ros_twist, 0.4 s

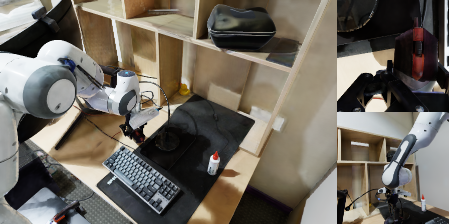R 577 101 81, 0 -2 -100, -96 29 0, 62. Camera 66 -426 886, 61 41 -68, 55 -83 0

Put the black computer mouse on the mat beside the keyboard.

twist: {linear: {x: -0.053, y: -0.130, z: 0.009}, angular: {x: 0.00, y: 0.01, z: -0.47}}
gripper: {position: 0.022}
